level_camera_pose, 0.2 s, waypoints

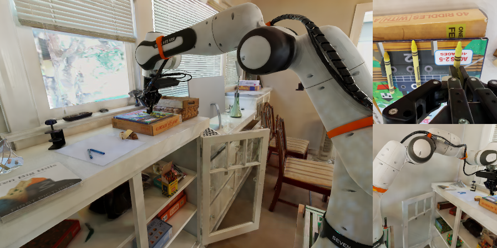R -184 187 863, -18 97 16, -59 2 -81, 7. Camera 294, -1 29 96, 100 2 0
R454547466482597516441502419007

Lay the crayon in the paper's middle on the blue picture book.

R450551470480597513444499417000
